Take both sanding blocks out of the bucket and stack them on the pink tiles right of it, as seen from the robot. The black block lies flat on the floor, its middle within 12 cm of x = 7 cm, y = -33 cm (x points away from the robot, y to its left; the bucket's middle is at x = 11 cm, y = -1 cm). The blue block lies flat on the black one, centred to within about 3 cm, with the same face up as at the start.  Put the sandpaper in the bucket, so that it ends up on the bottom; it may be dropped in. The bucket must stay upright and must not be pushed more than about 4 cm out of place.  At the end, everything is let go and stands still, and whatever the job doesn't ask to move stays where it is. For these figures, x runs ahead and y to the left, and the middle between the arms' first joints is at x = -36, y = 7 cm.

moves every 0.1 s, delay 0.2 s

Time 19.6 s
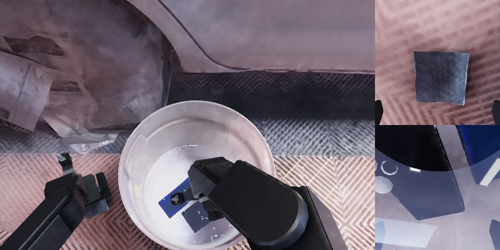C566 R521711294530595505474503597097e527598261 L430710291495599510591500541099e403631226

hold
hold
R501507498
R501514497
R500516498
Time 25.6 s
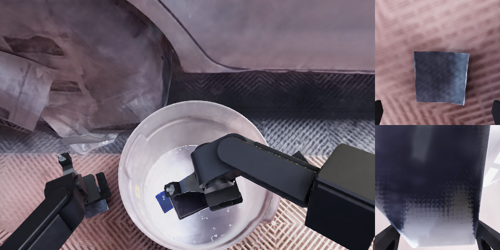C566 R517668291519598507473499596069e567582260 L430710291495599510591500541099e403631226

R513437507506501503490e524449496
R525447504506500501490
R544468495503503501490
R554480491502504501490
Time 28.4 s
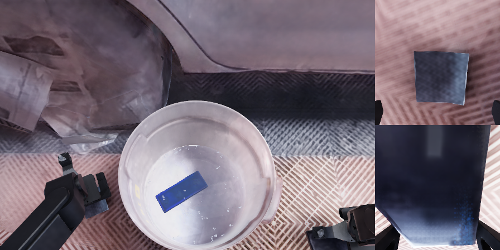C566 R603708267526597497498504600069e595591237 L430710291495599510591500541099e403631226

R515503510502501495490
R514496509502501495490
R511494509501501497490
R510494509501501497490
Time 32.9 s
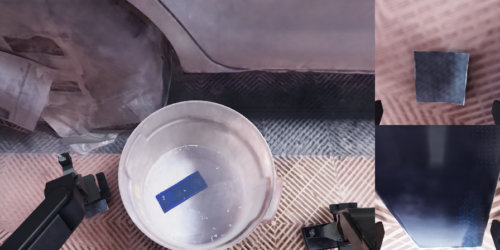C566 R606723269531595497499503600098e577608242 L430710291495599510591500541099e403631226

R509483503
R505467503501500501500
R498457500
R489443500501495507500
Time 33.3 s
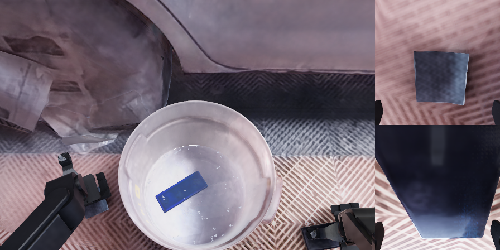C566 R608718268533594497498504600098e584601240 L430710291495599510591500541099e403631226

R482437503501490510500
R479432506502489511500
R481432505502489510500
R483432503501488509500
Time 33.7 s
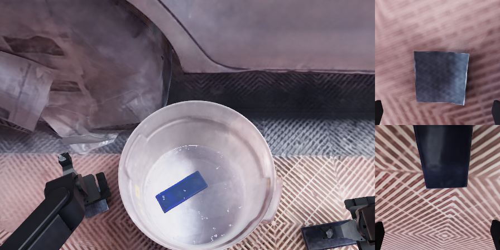C566 R605697269526597499491503600098e600583235 L430710291495599510591500541099e403631226

R485432503501489509500
R486432504502489508500
R487433503502490508500
R481436505503490508500
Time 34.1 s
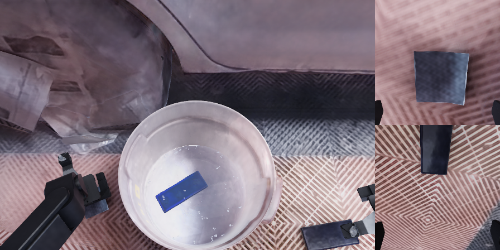C566 R599666271513599504473500596098e611562226 L430710291495599510591500541099e403631226

R477440508503489508500
R462453513503489509500
R454464516504490508500
R442482516502490507500
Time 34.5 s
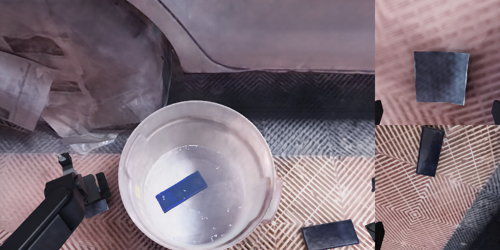C566 R590644273501600507460494591098e614552221 L430710291495599510591500541099e403631226

R432492521501489507500
R426498523501488507500
R430500521501490506500
R433501520501491506500
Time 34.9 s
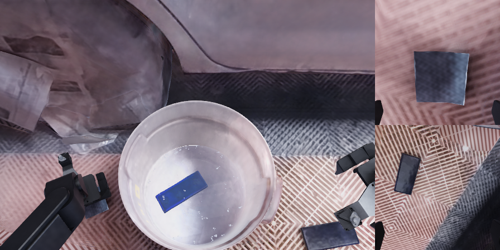C566 R566638280490599508450488586098e609550229 L430710291495599510591500541099e403631226

R432503518500491506500
R435503521501492506500
R436503523501493506500
R437504522500493506500e456504537
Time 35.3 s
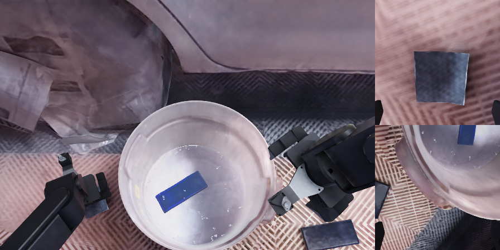C566 R539638287481598508439482577098e596553244 L430710291495599510591500541099e403631226

R436504522500493506500e453503535
R448504520501494503500
R456503519501496503500
R470502516501498502500
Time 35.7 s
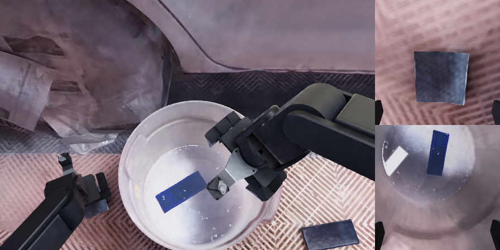C566 R512639294471596505432476570098e581555257 L430710291495599510591500541099e403631226

R477501514501499502500
R489502509
R496502507
R500502505
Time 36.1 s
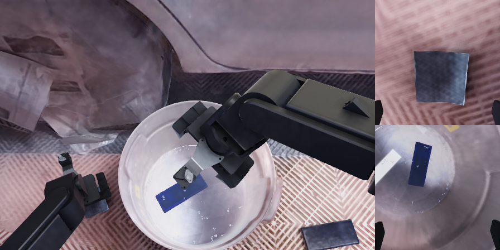C566 R503639297468595505431473567098e573555262 L430710291495599510591500541099e403631226

R500502504
R499502504
R499501504
R499501503
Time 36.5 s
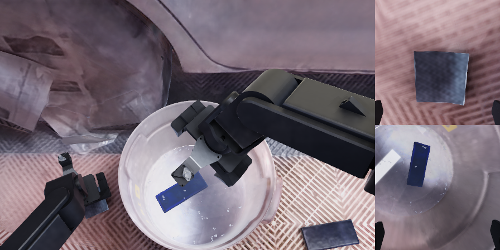C566 R503639298469595506431473567098e572556262 L430710291495599510591500541099e403631226

hold
hold
hold
hold
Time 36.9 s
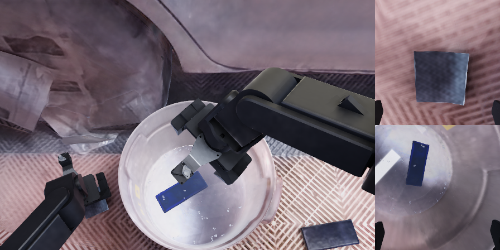C566 R503640299468595506431473568098e571556263 L430710291495599510591500541099e403631226

hold
R499506501499500499500e496502502
R498524501498502497500e486510506
R498550501496504494500e474522510
R502576497493506491500e461534513
R505591496494507488500e452543511
R509596496496506486500e445548507
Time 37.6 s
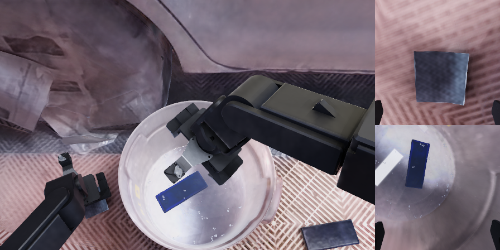C566 R501651300472596504433477570098e564562265 L430710291495599510591500541099e403631226

R508593495499505486500e441550501
R510586496503503485500e440550494
R508574498506501486500e442547488
R504559501507500488500e447541484
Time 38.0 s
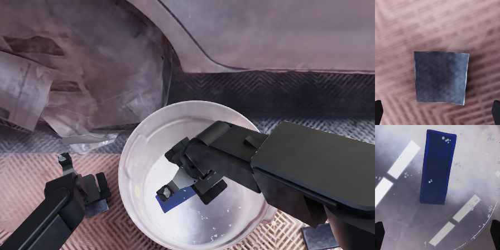C566 R500692297490599503435491575098e540583267 L430710291495599510591500541099e403631226

R500543504508499490500e455533483
R498527506508499493500e466523485
R502514506505499496500e480512491
R506505506502500497500e493504497
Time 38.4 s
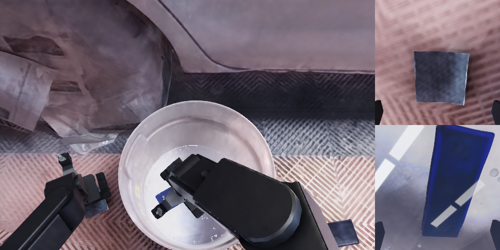C566 R498711296500599510433493574098e523596262 L430710291495599510591500541099e403631226

R508500506
R504500502
hold
hold
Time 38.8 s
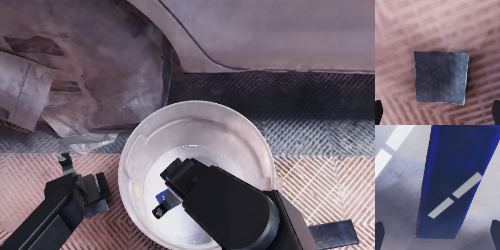C566 R499713298504599514432492573098e518600260 L430710291495599510591500541099e403631226

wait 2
R502506500
R502512500501500501500
R502515502
R501513501
R501508505e491514489
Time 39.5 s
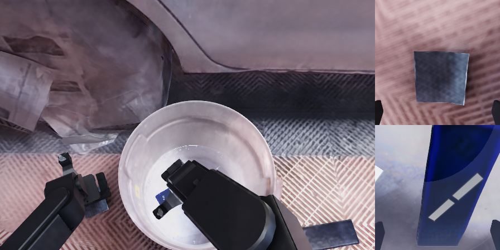C566 R499717297502599513433491574098e517603258 L430710291495599510591500541099e403631226

R502505507e495511491
R499504503500504501500
R499504502
R497501503
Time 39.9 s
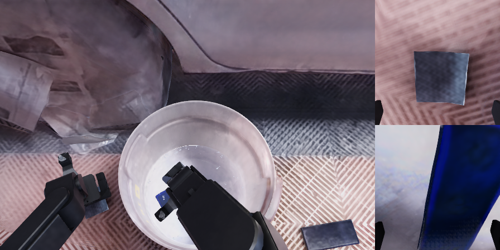C566 R500720297503599514432492573098e514607254 L430710291495599510591500541099e403631226

R499501501e500504497
R499502501501499500483e503504498
R497503498499502502483
R500503499500501501476
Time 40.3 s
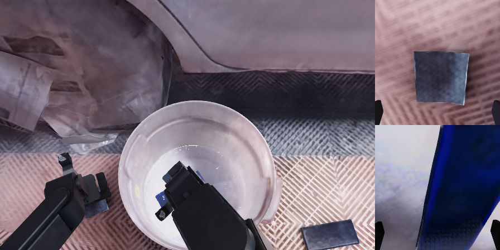C566 R500720298504599515431492572091e512609253 L430710291495599510591500541099e403631226

R498502500501500500485
R497503499501499500481
R500500500500500500490
R500500500500500500495
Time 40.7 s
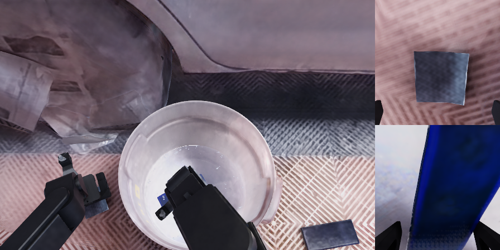C566 R500721298504599514432492573064e512609252 L430710291495599510591500541099e403631226

hold
hold
hold
hold
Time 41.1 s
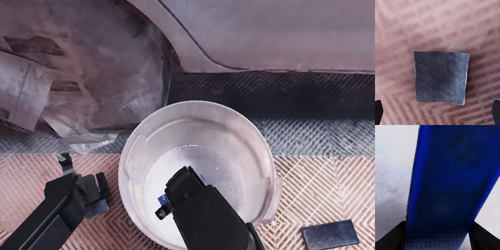C566 R500721298504599514433492573057e512609252 L430710291495599510591500541099e403631226

R500500501500500500482
R499500500500500500482
R500500500500500500485
R499500500500499500485
